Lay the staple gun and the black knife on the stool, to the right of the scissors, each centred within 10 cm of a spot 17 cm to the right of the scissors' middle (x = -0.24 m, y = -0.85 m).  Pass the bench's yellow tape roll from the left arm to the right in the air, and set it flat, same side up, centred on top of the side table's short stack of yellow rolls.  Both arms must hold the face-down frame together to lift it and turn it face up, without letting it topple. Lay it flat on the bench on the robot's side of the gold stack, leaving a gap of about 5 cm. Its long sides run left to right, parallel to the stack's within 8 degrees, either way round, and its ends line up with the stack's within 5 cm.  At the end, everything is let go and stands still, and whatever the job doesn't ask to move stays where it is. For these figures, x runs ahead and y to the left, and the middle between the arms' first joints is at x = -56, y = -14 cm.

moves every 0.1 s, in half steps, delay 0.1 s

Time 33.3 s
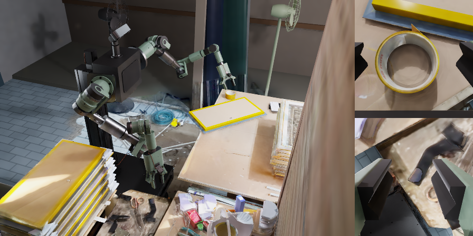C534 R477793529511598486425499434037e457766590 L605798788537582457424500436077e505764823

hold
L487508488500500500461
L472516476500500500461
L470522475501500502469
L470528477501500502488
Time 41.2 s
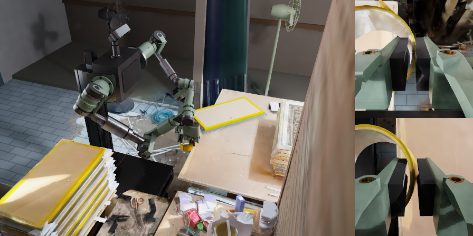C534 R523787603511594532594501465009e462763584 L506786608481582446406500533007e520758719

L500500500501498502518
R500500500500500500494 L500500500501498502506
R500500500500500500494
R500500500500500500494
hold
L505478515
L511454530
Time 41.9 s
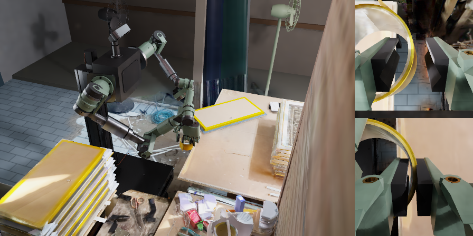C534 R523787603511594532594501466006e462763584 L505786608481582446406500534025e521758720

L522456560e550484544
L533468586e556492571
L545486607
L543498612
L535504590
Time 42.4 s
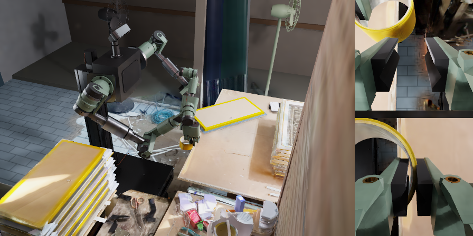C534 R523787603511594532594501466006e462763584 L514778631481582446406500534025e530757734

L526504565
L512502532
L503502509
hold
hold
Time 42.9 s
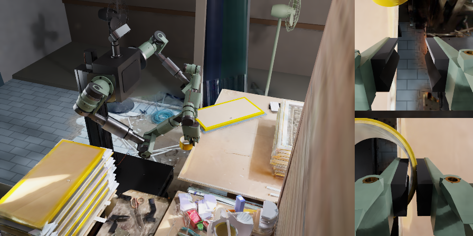C534 R523787603511594532594501466006e462762583 L517778640481582447406500534025e532759743

R506498483499506498494e502500493
R530488436499518496494e511492477
R554474374495532493494e523480453
R570456311493548488494e532468431
R566440255493560486494e536456412
R547424213495570485494e537444397
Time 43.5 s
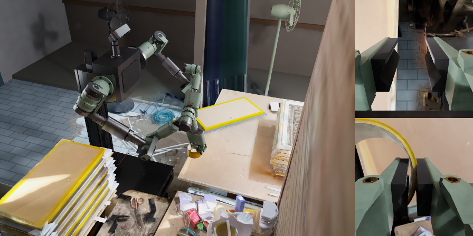C534 R534781572525594524580494441006e467757572 L517778640481582447406500534025e532759743

R514412186496576484494e533432386
R472408176499580485494e524424379
R429410181502580487494e515418377
R391420206506578487494e503416380
R364434243510572488494e493418388
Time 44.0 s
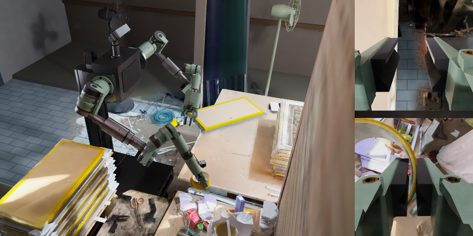C534 R525757484545589494514487402006e473737541 L517778640481582447406500534025e532759743

R353452288513564489494e485422399
R357470335513556489494e479432414
R376484381514544491494e477444432
R406492422512530493494e479456448
R444496457507518495494e487474471
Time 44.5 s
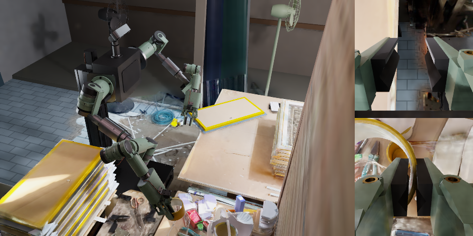C534 R494750446547587484470498405006e469722521 L517778640481582447406500534025e532759743

R479498484502506499494e497490491
hold
hold
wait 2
R517520488501500502494
R533542475502500506494
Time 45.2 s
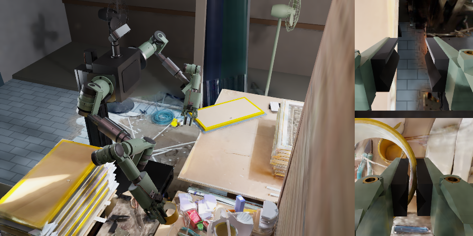C534 R489750442547587483465500406006e468719517 L517778640481582447406500534025e532759743

R554568461503500509494e477530483
R568586452505500513494e466530472
R564592466504498516494
R560584478501500515494
R555582499497500516494e490528502
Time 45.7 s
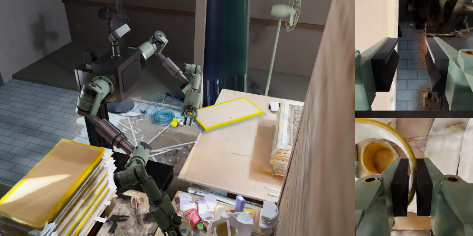C534 R506771432536592485465499406006e464724514 L517778640481582447406500534025e532759743

R550582514495500517494e491540510
R539574520497498514494
R533560520496498512494
R520542514498500507494
R510530509
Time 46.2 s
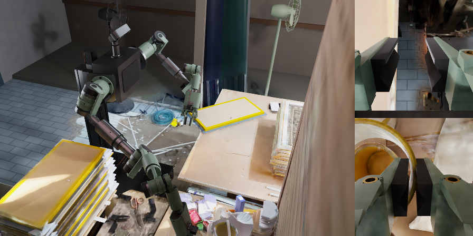C534 R516787436526595483466493406006e463729516 L517778640481582447406500534025e532759743

R506526506e487524498
R506526504e484526497
R501518504
R500504500
hold
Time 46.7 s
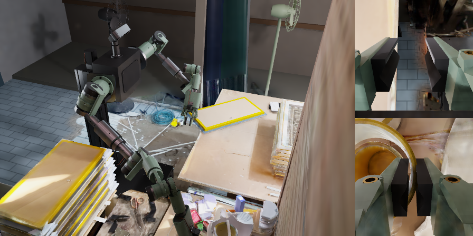C534 R517793437526595483466493406006e461733517 L517778640481582447406500534025e532759743

hold
R499512509
R497524516
R497526516501500502494
R498524513
R500520506
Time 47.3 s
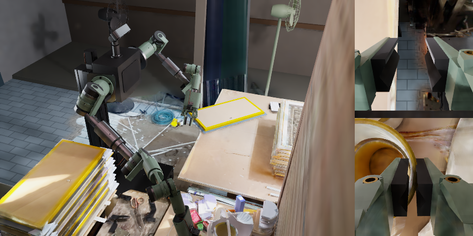C534 R517797440525595483466492406006e461736519 L517778640481582447406500534025e532759743

R501518502e486512490
R500510500503500501515e487506488
R497504499501500502515
R499498498500500500513
R500500500500500500505
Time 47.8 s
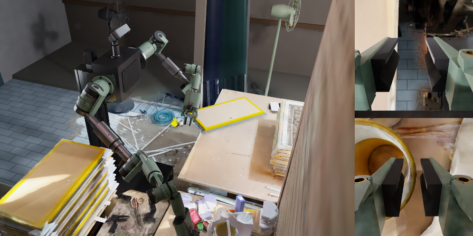C534 R517800440525596484466493406017e459738518 L517778640481582447406500534025e532759743

hold
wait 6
R496474501
R491448503
R483430500
R475424494
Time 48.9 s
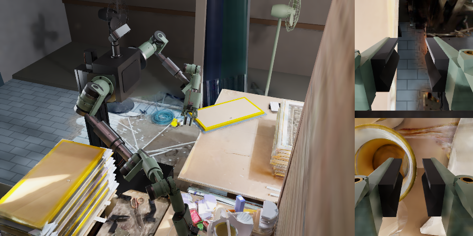C534 R516793441524596484466493406018e460736518 L517778640481582447406500534025e532759743

R454408485501502497500
R439394478501504497500e481470460
R429396487509528490515e480476463
R426406501517548483515
R428418518524566478512
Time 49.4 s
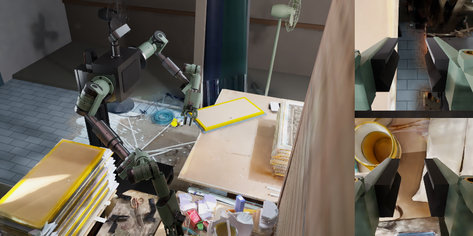C534 R501768438527595485452500412026e459730511 L517778640481582447406500534025e532759743

R429426528528580473500
R435436532530582472500e497500499
R440442535530580472500e494502496
R449454529523564477500
R457462522520552480500
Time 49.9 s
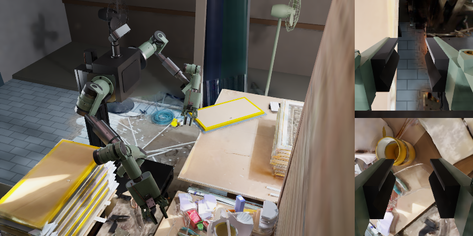C534 R484750445540591485411534469032e459728511 L517778640481582447406500534025e532759743

R472472517516538486500
R481480511510526492500e486508490
R489490506505512496500e483514487
R494498500
hold
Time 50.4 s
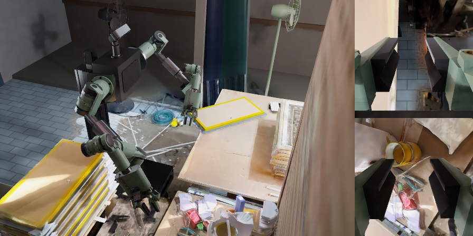C534 R479745449544588483410544496032e458727510 L517778640481582447406500534025e532759744

hold
hold
L508508523503496501540
L516516545506492500540
L529528575515486499540
L537534595518482502522
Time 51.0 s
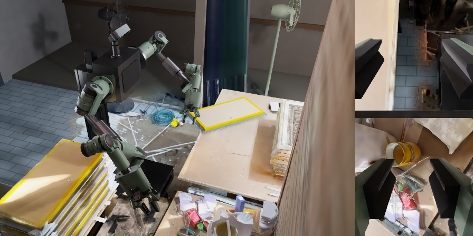C534 R479745448544588483410544496032e458727510 L520782648484585450404498528065e533760750

L543540608520480501510
L545542611520480501500
L545540611520480501500
L543538612522478501500e490512561
L543536612522478501500e489512557
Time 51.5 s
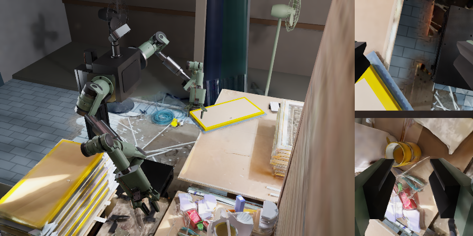C534 R479745448544588483410544496032e458727510 L530791674490592462401494511074e533762765

L543534612520480501500
L544532616520480501500
L544528616522478501500
L544524616522478501500
L544522616522478501500
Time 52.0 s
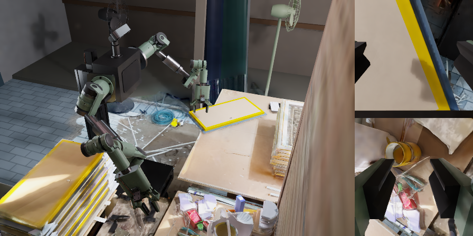C534 R479745448544588483410544496032e458727510 L542799703495598479401493491074e532762782

L544520616522478501500e490494555
L544516616520478501500e489492553
L542514617520478501500
L543512618522478503500
L543510612522478501500
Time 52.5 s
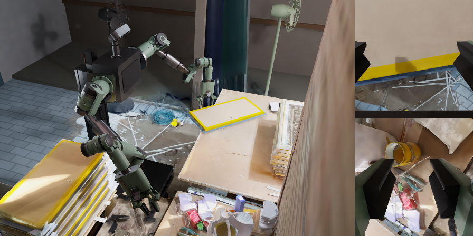C534 R479745448544588483410544496032e458727510 L553803734496600497405496470074e530759796

L542510608520480501500
L530508583515486501500
L521506558511490500500
L510502528504494501500
L503500508
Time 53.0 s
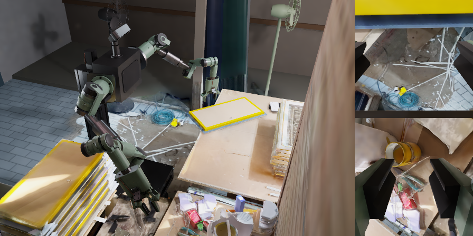C534 R479745448544588483410544496032e458727510 L561805755495599510410500457074e529754806

hold
hold
L501522497
L501544496502500499500
L502546493
L505538485
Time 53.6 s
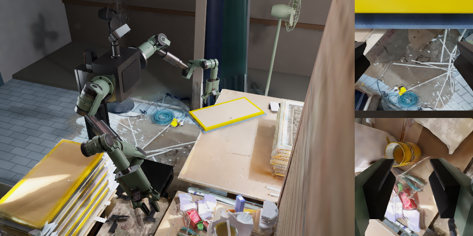C534 R479745448544588483410544496032e458727510 L562811755496599511410501456074e528755805

L508524474500496500500
L508514463497494499500
L509506443495490498500
L508502429495482498500
L510500422497480497500
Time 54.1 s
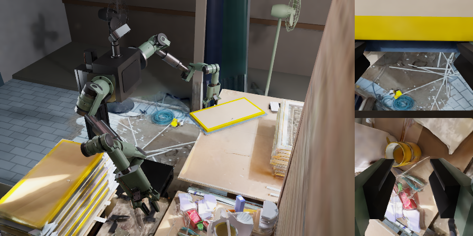C534 R479745449544588483410544496032e458727510 L564815746495599509413501450074e529758799

L512500423499482498500
L512498434500484500500
L512498445498486501500
L506498470498492501500
L503498490
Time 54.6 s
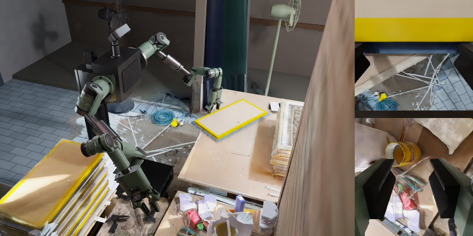C534 R479745448544588483410544496032e458727510 L567815730495600508421500438074e533760785

hold
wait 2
L497476503
L493452509
L520438520500486494500
L548434532500472487500
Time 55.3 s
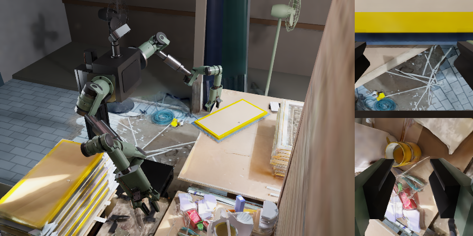C534 R479745449544588483410544496032e458727510 L566809730495600507423501436074e535759784

L584454538498456482500
L610478539497444480500
L619490542496440478500
L618490542498440477500
L616494543498440477500
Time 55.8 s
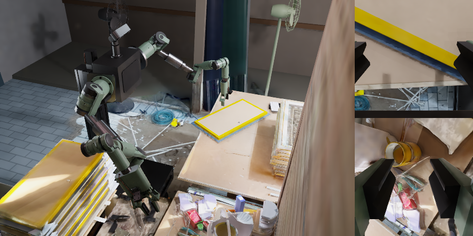C534 R479745448544588483410544496032e458727510 L591801740510599506461509408074e539753786

L618496542496440478500
L616502545496440478500
L614504546498440477500
L613508546498440477500
L614510546498440477500
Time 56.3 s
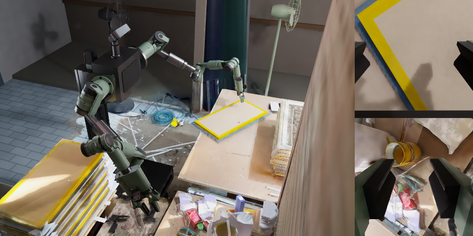C534 R479745449544588483410544496032e458727510 L625801754526595515526508404074e543748782

L602510542499446479500
L592508537498452482500
L567506527498466488500
L546502515499478492500
L522498507501488496500
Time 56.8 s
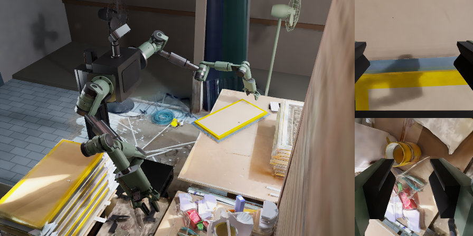C534 R479745448544588483410544496032e458727510 L646804763532592525562500421074e548742773

L507498502
hold
hold
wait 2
L495524498
L492548495
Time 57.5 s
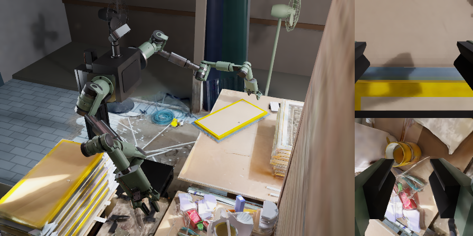C534 R479745449544588483410544496032e458727510 L647804763532591526563500422074e549741771

L487552494
L484544491498502501500
L476530487495500504500
L467520484495498508500
L446510481487494517500
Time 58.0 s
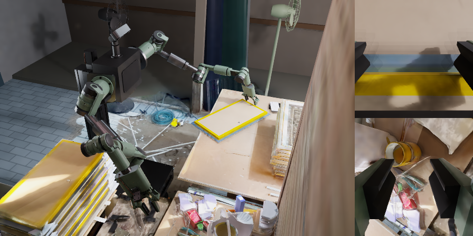C534 R479745449544588483410544496032e458727510 L642815761530592524563500422074e546746772

L429504479479490525500
L423504477477488525500
L423504477478490523500
L423504477485490516500
L423502477490490512500
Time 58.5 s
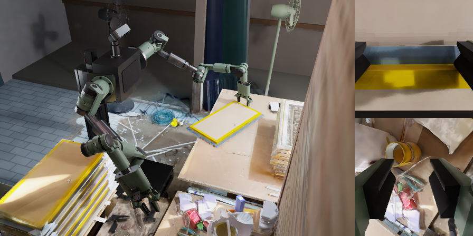C534 R479745449544588483410544496032e458727510 L625815755511599510570499428074e545748774

L423502477494490506500
L425502474499490503500
L423506475501490502500
L424504472500490500500
L425504470500490500500
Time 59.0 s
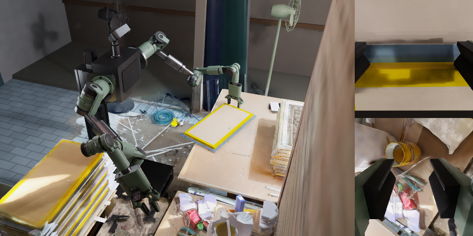C534 R479745449544588483410544496032e458727510 L606815749506600507577499436074e537758777

L427504469501490502500
L426504467499490503500
L428502465498492501500
L429502462500492500500
L429502462500490500500e459536464
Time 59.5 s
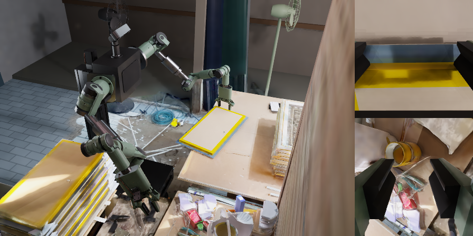C534 R479745449544588483410544496032e458727510 L587815740506600507583499445074e527768773

L430502460500490500500e460534459
L431502457501492502500
L433502456501492502500
L433502456502490499500
L432502454509490495500
